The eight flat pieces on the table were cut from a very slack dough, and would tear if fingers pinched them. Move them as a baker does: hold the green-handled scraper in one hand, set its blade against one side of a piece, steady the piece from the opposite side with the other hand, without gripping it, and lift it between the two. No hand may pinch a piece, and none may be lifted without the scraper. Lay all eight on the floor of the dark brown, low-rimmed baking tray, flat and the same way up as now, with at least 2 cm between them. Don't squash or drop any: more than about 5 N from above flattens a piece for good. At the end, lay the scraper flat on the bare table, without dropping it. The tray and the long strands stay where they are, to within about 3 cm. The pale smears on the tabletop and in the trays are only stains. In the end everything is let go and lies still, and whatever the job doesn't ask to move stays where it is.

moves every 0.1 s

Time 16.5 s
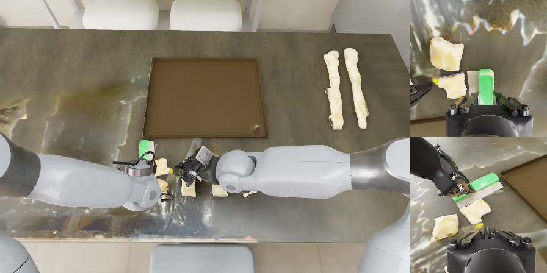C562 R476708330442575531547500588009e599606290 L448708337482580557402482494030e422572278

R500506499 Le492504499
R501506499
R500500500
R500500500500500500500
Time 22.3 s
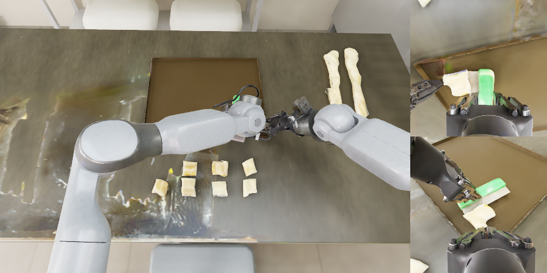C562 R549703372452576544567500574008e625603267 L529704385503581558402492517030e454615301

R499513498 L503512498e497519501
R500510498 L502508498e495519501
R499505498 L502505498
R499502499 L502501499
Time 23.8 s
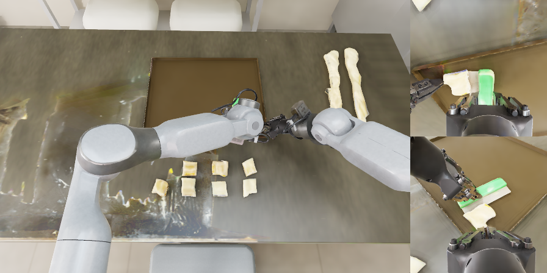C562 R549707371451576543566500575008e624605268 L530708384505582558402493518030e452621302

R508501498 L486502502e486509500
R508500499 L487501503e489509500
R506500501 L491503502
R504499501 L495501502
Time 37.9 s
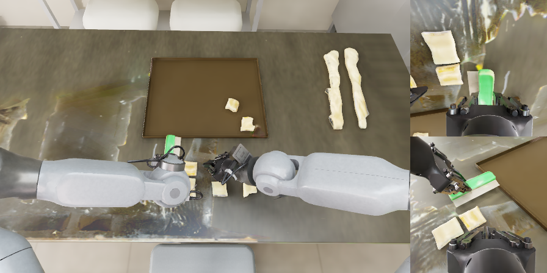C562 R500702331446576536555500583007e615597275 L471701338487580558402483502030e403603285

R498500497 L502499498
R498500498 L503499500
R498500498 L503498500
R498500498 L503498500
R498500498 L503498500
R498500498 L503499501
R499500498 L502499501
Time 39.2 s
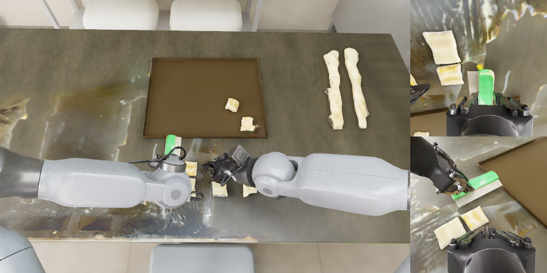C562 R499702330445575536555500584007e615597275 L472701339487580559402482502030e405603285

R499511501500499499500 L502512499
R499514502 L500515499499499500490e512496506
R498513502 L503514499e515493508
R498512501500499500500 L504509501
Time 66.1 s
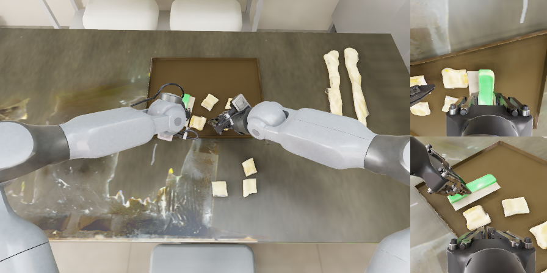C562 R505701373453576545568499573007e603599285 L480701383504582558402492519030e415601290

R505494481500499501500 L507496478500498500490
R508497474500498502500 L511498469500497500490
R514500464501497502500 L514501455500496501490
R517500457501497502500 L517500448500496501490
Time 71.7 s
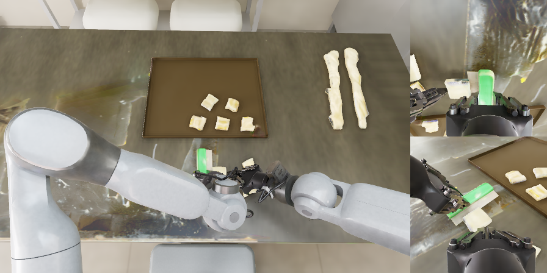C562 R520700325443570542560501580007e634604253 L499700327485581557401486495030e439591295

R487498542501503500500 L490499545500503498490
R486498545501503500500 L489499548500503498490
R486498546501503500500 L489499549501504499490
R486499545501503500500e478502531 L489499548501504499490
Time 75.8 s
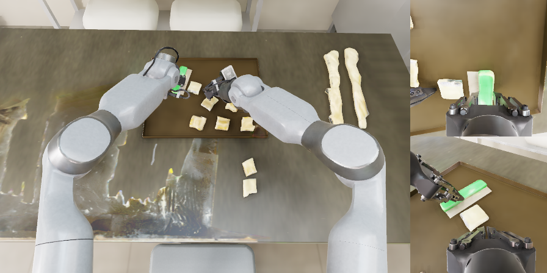C562 R500707415458570558581500559007e579619299 L474708424508581558403492524030e439617301

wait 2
R500496500 L501495500
R500491500 L503491500
R500485500 L505486498
R500482499 L507485497
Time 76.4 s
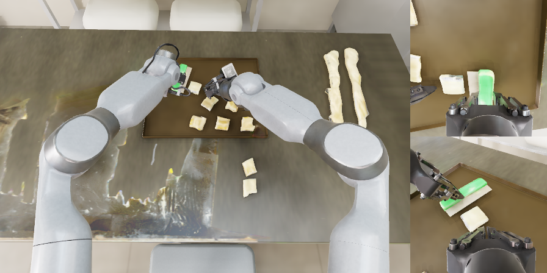C562 R500704414458570558581500559007e580617299 L475704424507581558403492523030e438615300

R503484495500499500500 L509488493
R506488490 L510492488
R514494479500498500500 L516497476499499499490
R521498470500496500500 L521499468
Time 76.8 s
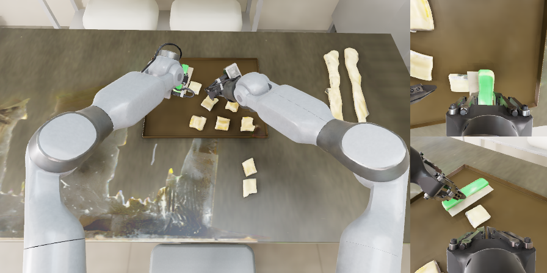C562 R503700408456570556579500562007e587612296 L478700418506581558403492521030e434610299

R532500458499495499500 L532501454499499500490
R537499449498495499500 L536502445500498500490
R539498445499495499500 L542503438499499499490
R540497444499494500500 L539503437499499500490
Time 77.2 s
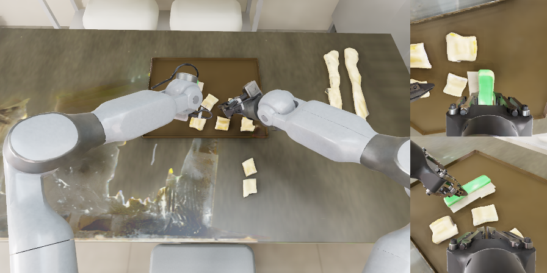C562 R516701387453572551573499569007e606606285 L490700397502581559402492515030e430605297

R540498443499494500500 L538501439499499500490
R540497444499495499500 L539502438499498500490
R539498443498495499500 L538502439499498500490e507504503
R538498443499495500500 L540502438499499500490e510508504
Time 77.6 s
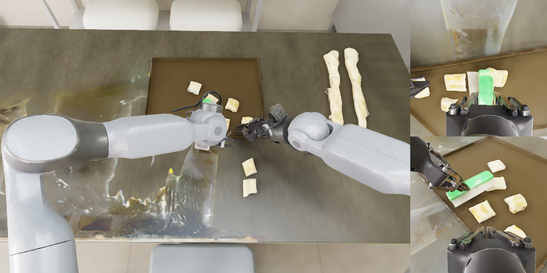C562 R531701363450574545566499575007e624604268 L502700374498581559401491510030e432603297

R539499444499495500500 L539504438499498499490
R538500443498495500500 L540505437499499500490
R534498451499496501500 L534505443499499500490
R530498456500496501500 L530505450e523509505
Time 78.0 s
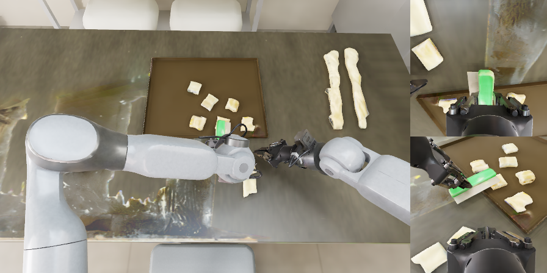C562 R546702341448576539559499581007e637607247 L515701351496581559401491505030e440604299

R524498465500497501500 L523504460499499500490e520509504
R518498473500499501500 L521503467
R511497483 L514502478
R505497489500499501500 L509502485
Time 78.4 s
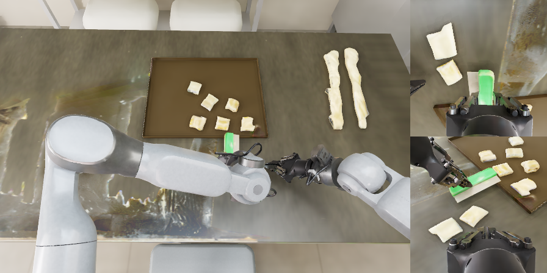C562 R553702331447576537556500583007e643614232 L522701341495581558401491504030e446606300

R502498496 L504502492
L504502495
L502502497
L502502497
L502501497
L502501497
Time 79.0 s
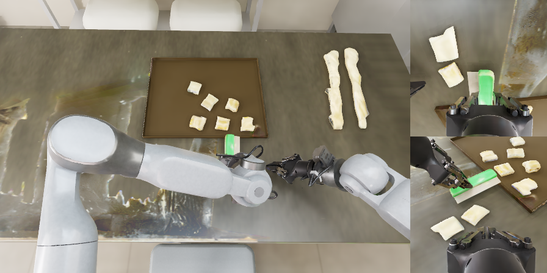C562 R553702330446576536556500583007e643615231 L522701340495581558401491505030e446606300

L502501497
L501501498
hold
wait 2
R500504500 L501504500
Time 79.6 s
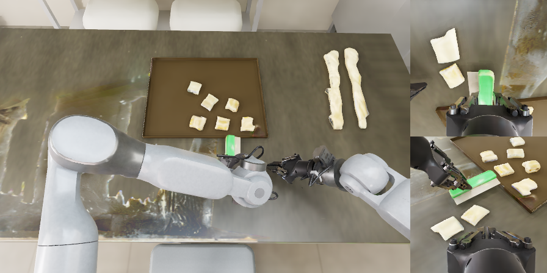C562 R553702330446576536556500583007e643614231 L523702339496581558401491505030e447607300

R499508500 L501508501
R499514500 L501513502
R499516500 L501515502
R499514499 L506512501
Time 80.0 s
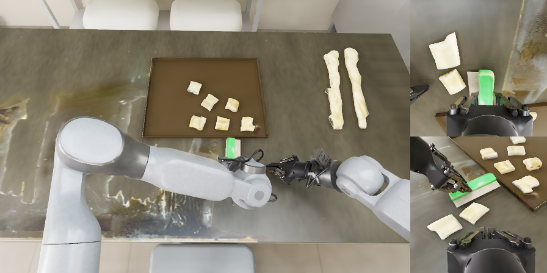C562 R553706331446575537556500583007e643614233 L524707339496582558401491505030e449609301

R498510499 L510507501
R497505499 L513503502
R497502499 L513501502
R497501500 L512499501
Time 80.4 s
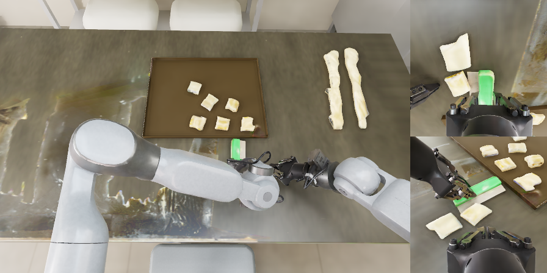C562 R552708331446576537556500583007e642613235 L529708339496581558401491505030e453612301

R497501499 L511499501
R496500500 L509500501e501524502
R496499500e498492505 L507501500
R496499500e498492505 L504500501
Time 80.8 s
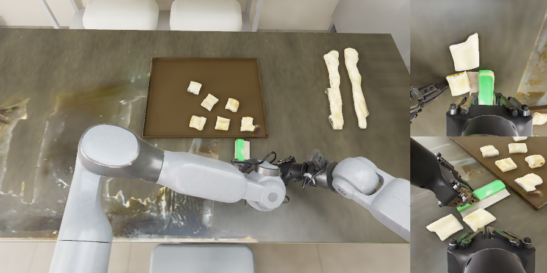C562 R551708331446576537556500583007e642612236 L532708339495581558401491505030e454619302

R497499499 L503499502e500511500
R497499499 L502499501e500509500
R497499499
R497499499
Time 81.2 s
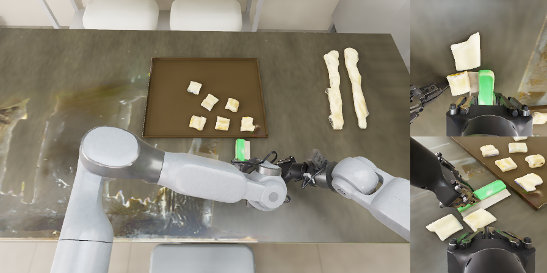C562 R551708331446576537556500583007e642611236 L532708339495581558401491505030e454621302

R497499499
R497499499
R497499499
R498499499
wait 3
R499497500 L501497500
R499495500 L501495500
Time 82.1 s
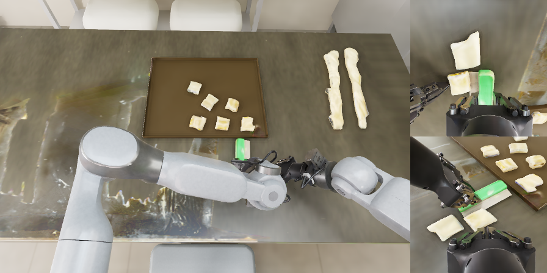C562 R551708331446576536556500583007e642611237 L532708339495581558401491505030e453621302

R498490500 L501489500
R498485500 L502485500
R494484503 L498483503
R490484504 L494484504
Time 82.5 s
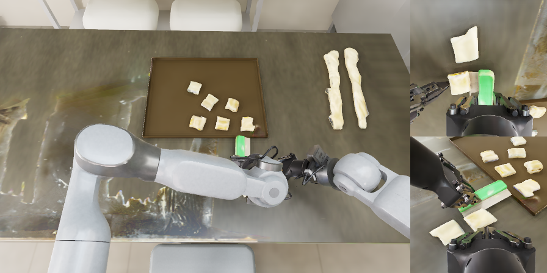C562 R550703332446576536556500583007e641610236 L531702340495582558401491505030e451618302

R483488508 L487488508e491475498
R478492511501501500500 L482492512e487473497
R470496516 L474495517
R464500517e477475544 L468499518500502500490
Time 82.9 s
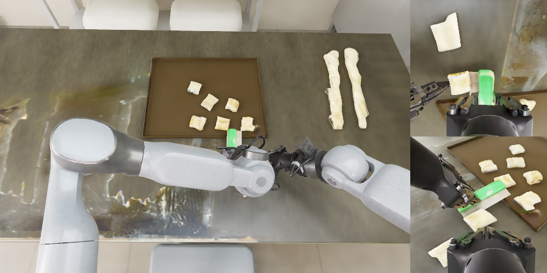C562 R541700337447576538559500581007e637605246 L522700346496581558401491505030e444611300

R460500520500499500500e472476548 L464500521
R458501521500500499500 L463500521
R457501522 L461500522500501500490e467489491
R457501522500500500500 L461500522e467489489
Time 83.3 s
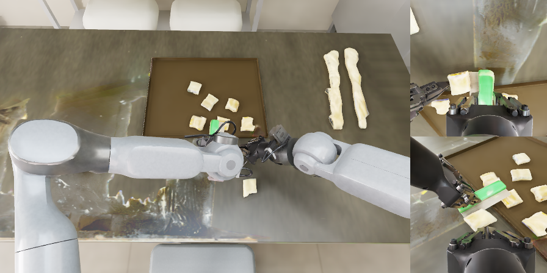C562 R527700345448576539560500580007e627598261 L509700354497582558401492507030e430608298

R457500522 L461499523501502500490
R457501522 L462499522
R457501522500500499500 L461499522
R457501523 L461499523500501500490
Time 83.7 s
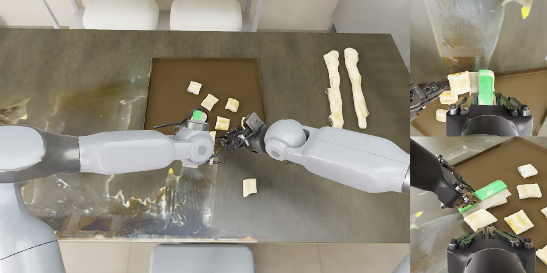C562 R509700355448576539561501579007e613597277 L491700365499581558401492510030e416607292

R457500524501500500500 L461499524
R457500524501501500500 L461499524500501500490
R457500524 L461499524
R457500524500500500500 L461499523500501500490
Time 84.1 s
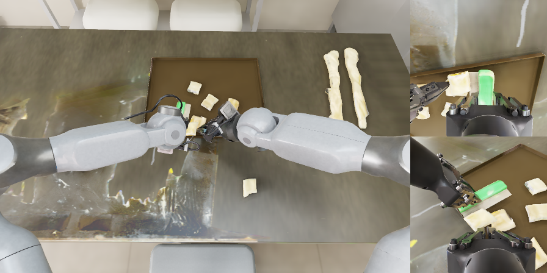C562 R495700363449576540563500578007e600598287 L477700373500581558401492512030e407606288

R462500521500501500500 L466499521
R466500519 L470499518
R473501515 L476500514
R478502512 L481500511500500499490
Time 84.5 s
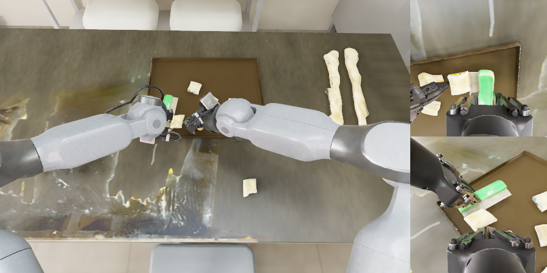C562 R481700371449576541563500577007e588601293 L464700381501581558401492513030e401607284

R485507508 L488505507
R490511505500501500500 L493509504
R495514502 L498513501
R497514501 L500514500
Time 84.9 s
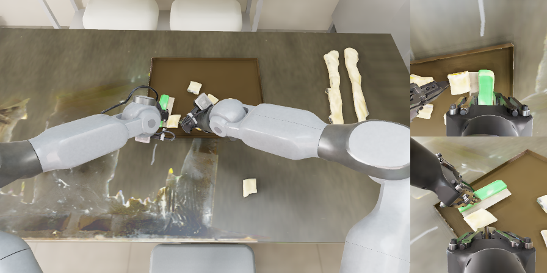C562 R478704373450576541564501577007e584603296 L461704383501581558401492513030e400609284

R499512500 L501511500
R500510500 L501509499
R501506500 L499505500
R503504500 L497503501
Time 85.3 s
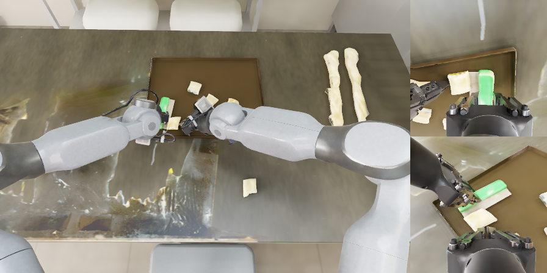C562 R478707373450576541564501577007e584605296 L461707383502581558401493513030e400610284

R506502500 L491501502
R509502499 L485501502
R509501501 L486500502
R508501505 L491499501
